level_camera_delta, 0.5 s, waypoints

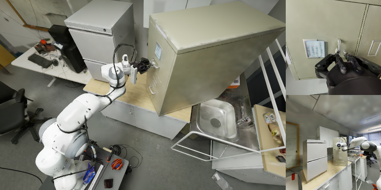R 83 577 643, 94 11 33, -10 99 -3, 28. Camera 1224, 0 83 56, 100 0 0

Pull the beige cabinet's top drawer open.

R502499508502500499472
